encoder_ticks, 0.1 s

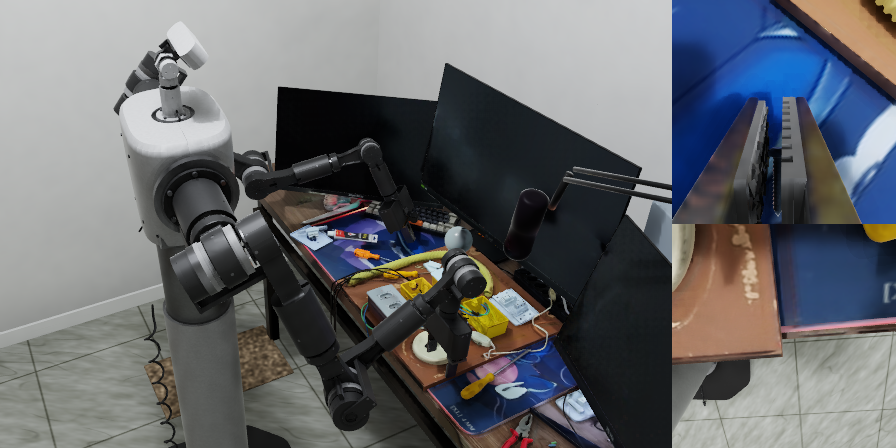R joints -70 76 99 -108 13 131 -6, 471 -416 97, -2 0 -100, 2 -100 0, 80. L joints 38 96 99 52 -18 -81 -148, 655 108 46, 32 -31 -89, -69 -72 0, 5. Camera -205 -1456 1307, 31 77 -56, 93 -37 0
1250,2911,3177,822,2195,3534,1980,80,2481,3137,3177,2639,1843,1123,362,5

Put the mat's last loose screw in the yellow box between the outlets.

1250,2911,3177,822,2195,3534,1980,80,2481,3134,3175,2678,1835,1081,369,2
